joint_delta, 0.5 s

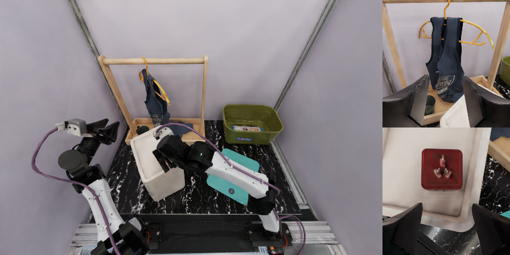R joints 69 120 139 -63 25 17, 237 149 305, 63 46 -62, 63 -77 7, 72. L joints 41 59 54 38 53 -29, 308 381 456, 90 -28 33, -29 -96 0, 49. Camera -115 55 869, 69 0 -73, -1 -100 -1

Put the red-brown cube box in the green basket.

R507477499530495513501 L500500500500500500501
